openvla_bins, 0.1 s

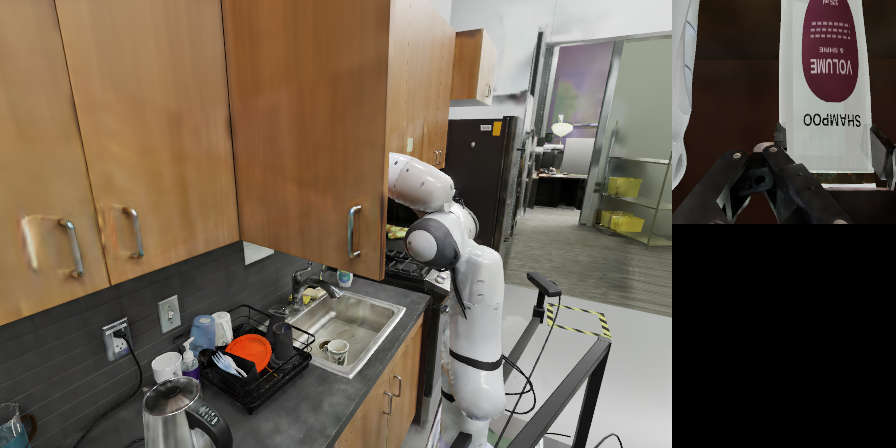R -234 -185 1112, -70 41 58, -54 22 -81, 59. Camera 802, 0 -96 -27

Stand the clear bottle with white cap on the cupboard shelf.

128 128 128 128 128 128 54
